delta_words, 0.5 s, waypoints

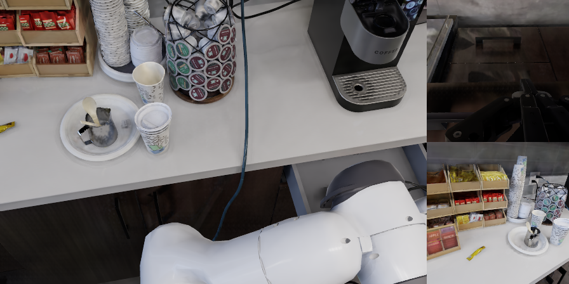R 447 1240 431, -8 88 46, -98 0 -17, 0. Camera 1107, 0 83 55, 100 0 0

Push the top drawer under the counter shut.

R left 5 down 2 away 14 ccw 1 close 1
